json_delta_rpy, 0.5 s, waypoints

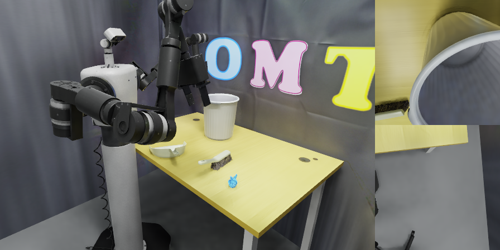R 462 -405 434, 33 0 -94, 60 -77 21, 80. L 419 399 344, 12 -6 -99, 72 69 5, 80. Camera 504 -1153 627, -10 93 -34, 99 10 0

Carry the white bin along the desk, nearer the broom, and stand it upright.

{"right": {"position": {"x": -0.7, "y": 2.2, "z": 1.0}}, "left": {"position": {"x": -9.5, "y": 2.2, "z": -12.5}, "rotation": {"roll": -8.3, "pitch": 16.1, "yaw": 37.8}}}
